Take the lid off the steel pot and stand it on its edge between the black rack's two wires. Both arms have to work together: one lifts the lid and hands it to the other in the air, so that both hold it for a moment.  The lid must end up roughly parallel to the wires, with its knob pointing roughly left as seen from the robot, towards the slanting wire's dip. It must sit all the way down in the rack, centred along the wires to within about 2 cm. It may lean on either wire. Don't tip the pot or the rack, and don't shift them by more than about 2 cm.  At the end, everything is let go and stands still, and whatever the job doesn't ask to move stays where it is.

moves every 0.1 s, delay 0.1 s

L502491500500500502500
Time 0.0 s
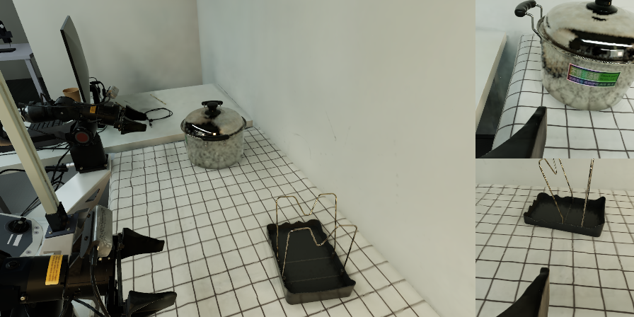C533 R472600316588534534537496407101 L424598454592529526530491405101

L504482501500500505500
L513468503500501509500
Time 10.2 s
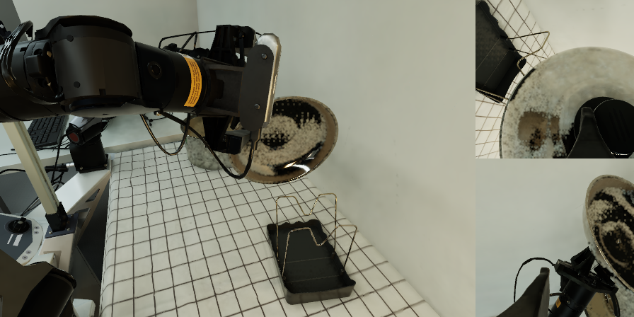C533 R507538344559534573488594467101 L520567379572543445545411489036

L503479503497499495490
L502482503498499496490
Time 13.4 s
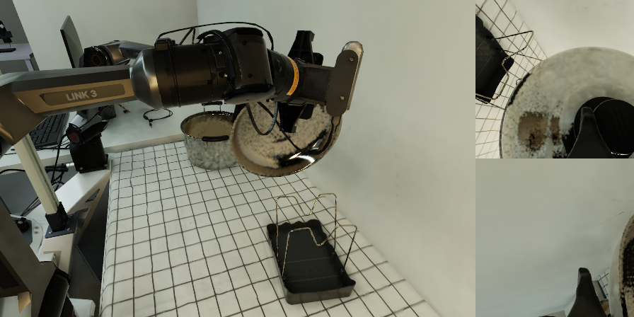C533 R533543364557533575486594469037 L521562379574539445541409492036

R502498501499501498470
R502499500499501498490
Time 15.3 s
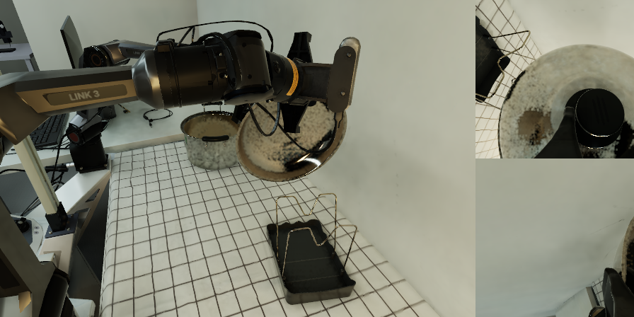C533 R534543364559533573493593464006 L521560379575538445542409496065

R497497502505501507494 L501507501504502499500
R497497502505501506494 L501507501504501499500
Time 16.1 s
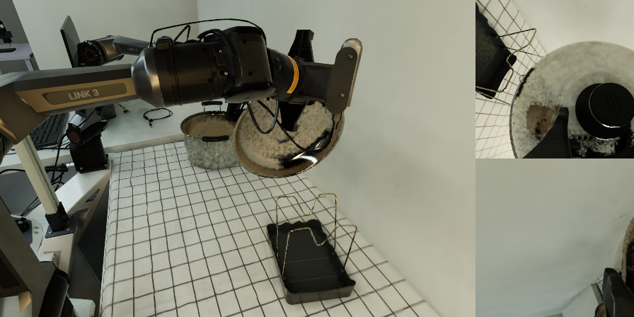C533 R534542364558533574487594468006 L516560382574539445541409492069

R513500486 L472484523
R518500479 L470486523
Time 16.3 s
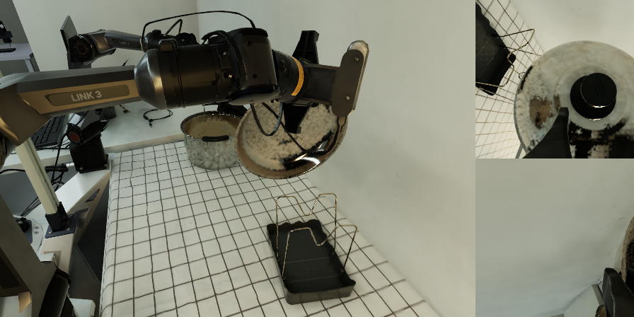C533 R535542362559533574487594469006 L511556386575538445540409492069

R518501479 L473489521
R520504475499500499494 L474489520
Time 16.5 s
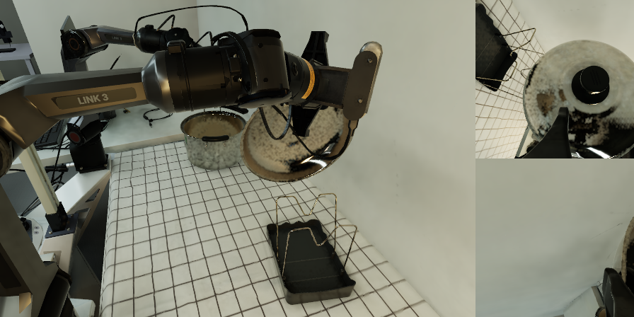C533 R539542358559533574486594469006 L506554390575537445540409492069

R522506473 L474489520
R518506478 L479493516
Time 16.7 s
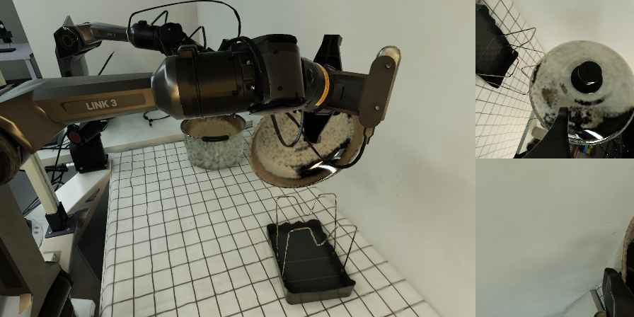C533 R541543355559533574486594469006 L503552392575537445540409492069

R517514479500499500494 L484494511
R515522480501499501494 L488496508
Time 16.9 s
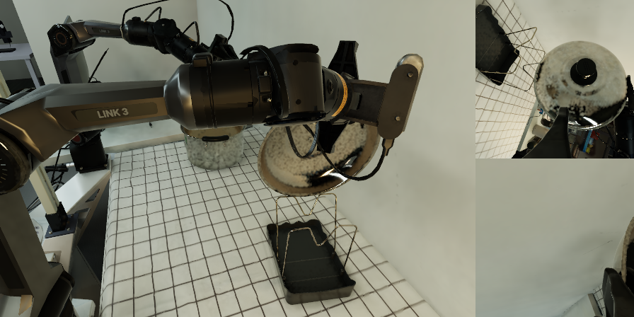C533 R545544350560533573486594469006 L499550396575537445540409492069

R511520485 L492499506
R509528487501499502494 L495500504
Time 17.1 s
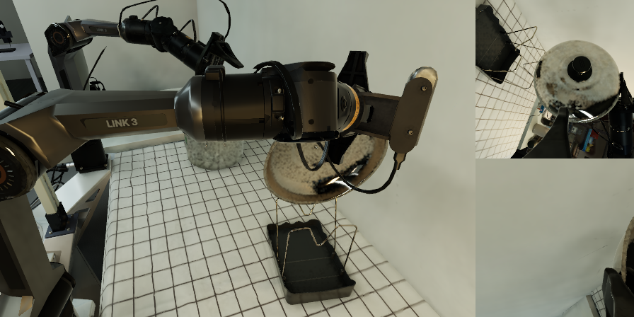C533 R548547346560533573486594469006 L497549397575537445540409492069

R507536490501498502494 L498501502
R504532493501498502494
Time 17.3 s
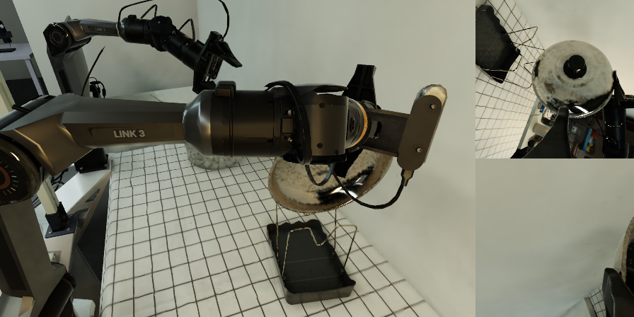C533 R550551344560533573485594470006 L497549397575537445540409492069

R504535493501498502494
R503538494501498502494
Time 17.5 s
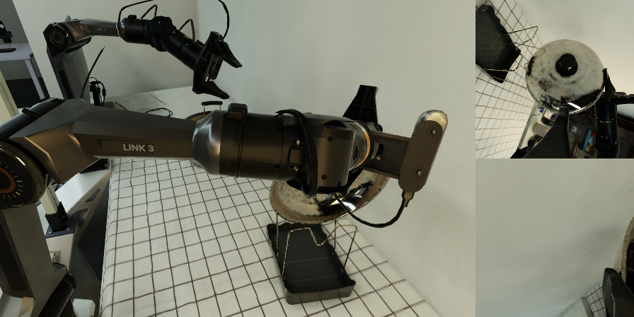C533 R550555342559534573484594470006 L497549397575537445540409492069

R502531495
R502533495502499502494
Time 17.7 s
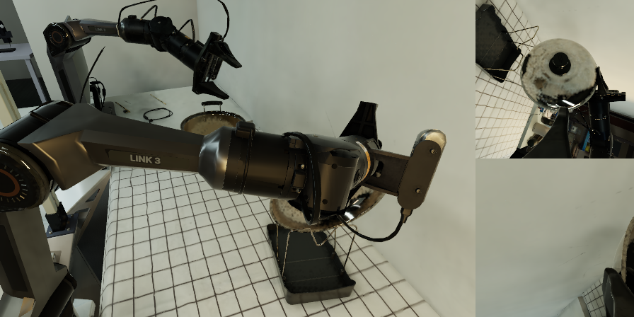C533 R551562341558534574483594470006 L497550398574537445540409493069

R502532495
R502531495502499502494
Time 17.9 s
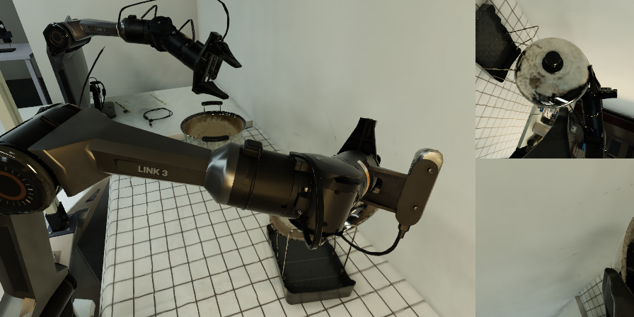C533 R551567340557534574482594471006 L497550398574537445540409493069

R502522496
R502519497
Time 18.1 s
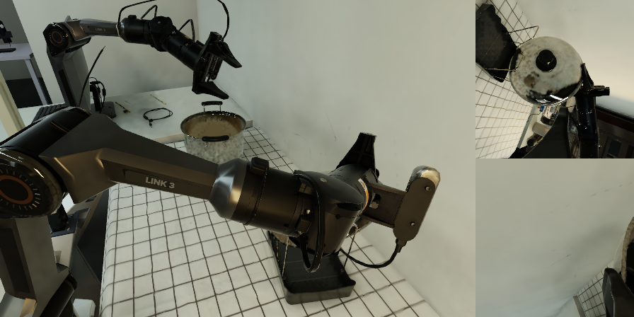C533 R551571339557534575481594471006 L497549398574537445540409493069

R500516498
R499516499
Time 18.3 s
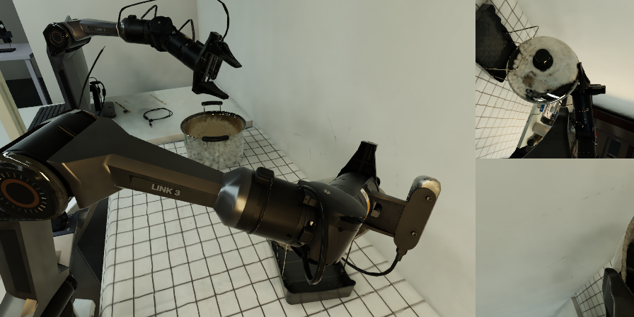C533 R552574338557535575480594471006 L497550398574537445540409493069

R499516499
R500514499501500501494
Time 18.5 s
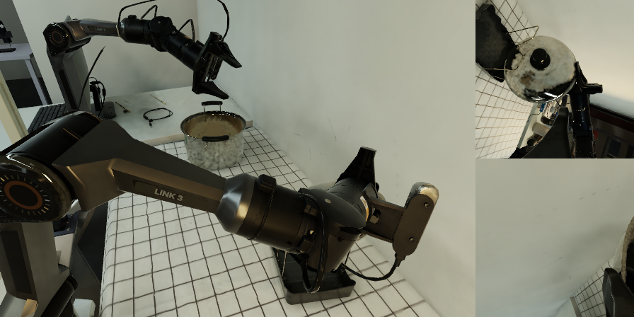C533 R552576338557535575480594472006 L497550398574537445540409493069

R500512499
R500511499
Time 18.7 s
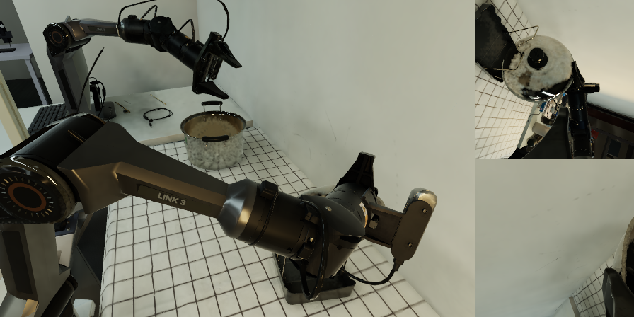C533 R552578338557535575480594472006 L497550398574537445540409493069

R499512498
R499512498
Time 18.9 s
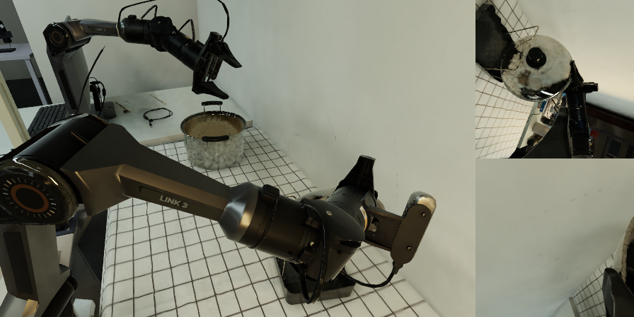C533 R552579338557535575480594472006 L497550398574537445540409493069

R499509499
R499506500
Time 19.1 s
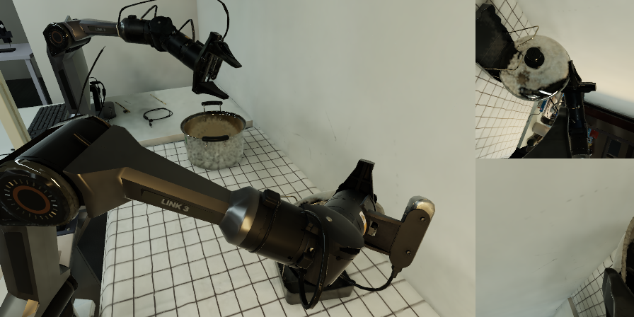C533 R552581337557535575480594472006 L497550398574537445540409493069

R499504500
R499503500
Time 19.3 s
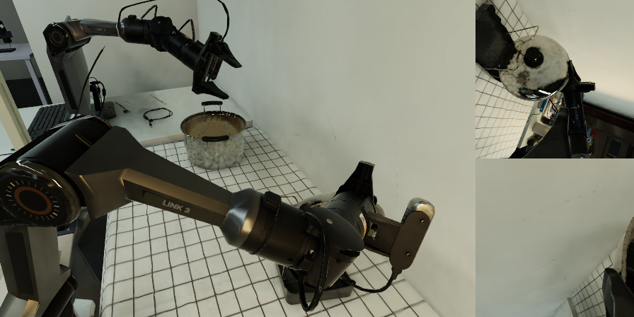C533 R553581337557535575480594472006 L497550398574537445540409493069

R499503501
R499503501
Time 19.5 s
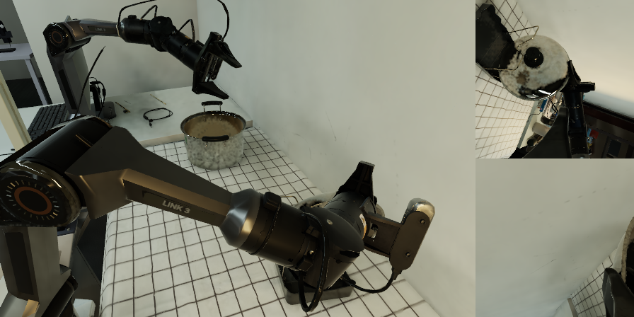C533 R553581337557534575480594472006 L497550398574537445540409493069

R499502501
hold
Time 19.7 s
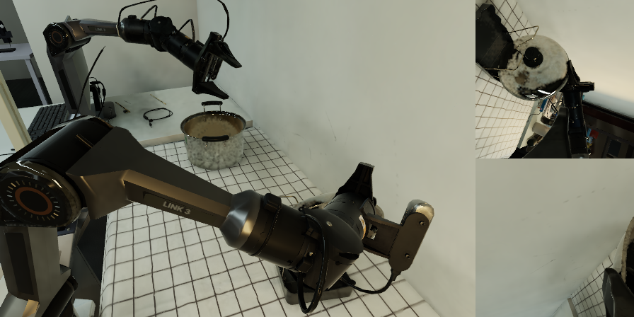C533 R552582337557534575480594472006 L497550398574537445540409493069

hold
hold
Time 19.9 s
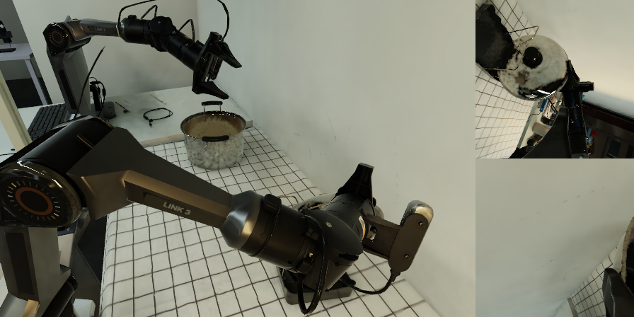C533 R552582337557534575479594472006 L497550398574537445540409493069

hold
R498503501501499501494
R497505501
R496508501
R496508501
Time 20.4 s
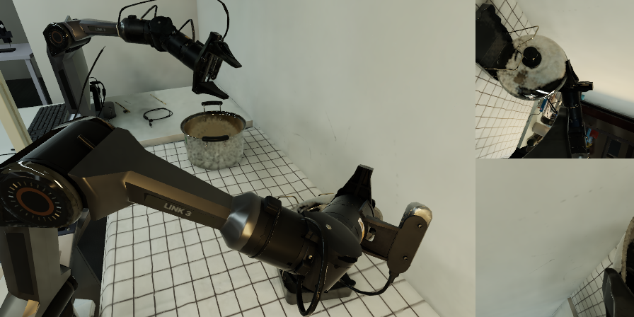C533 R552583337557535575479594473006 L497549398574537445540409493069

R496508501502499500494
R496507501
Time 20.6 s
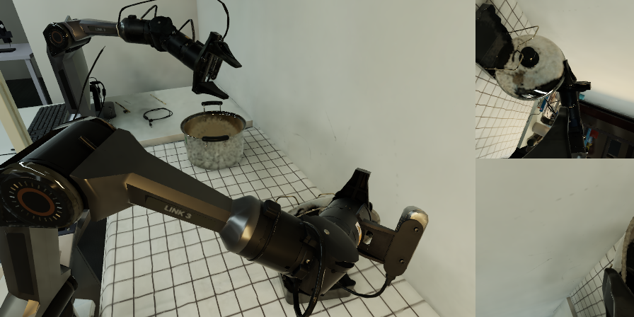C533 R552584337556535575479594473006 L497549398574537445540409493069

R497507501
R497507501
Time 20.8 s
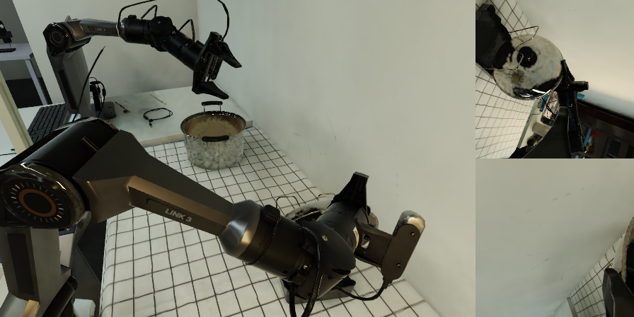C533 R551586337557534575478594474006 L497549398574537445540409493069

R498505501
R498505501
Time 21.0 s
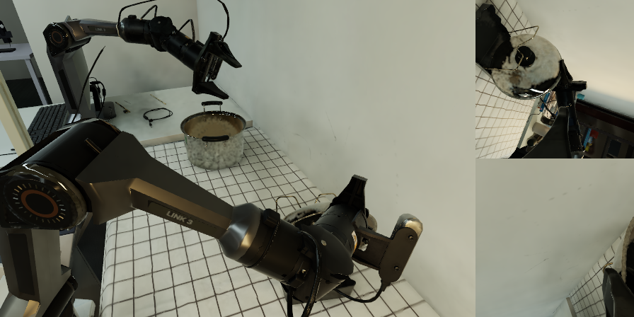C533 R551587337557534575479594474006 L497549398574537445540409493069

R498506501
R498504501
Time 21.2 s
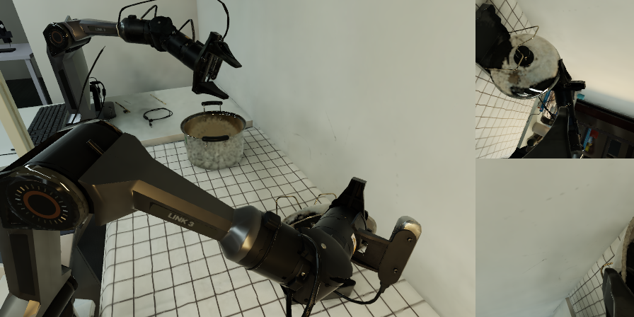C533 R551588337557534575479594474006 L497549398574537445540409493069

R498505501
R498508501
